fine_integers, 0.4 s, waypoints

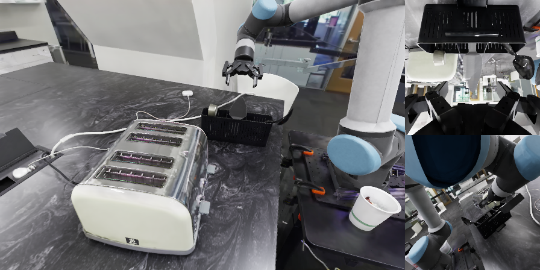R 459 -62 211, -11 87 -48, -99 -12 1, 85. Camera 396 632 462, 23 -79 -57, -95 -30 3
45855,-6203,21144,-16790,14952,9999,8486

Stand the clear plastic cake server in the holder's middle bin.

46068,-8153,22870,-16789,14944,9990,8500
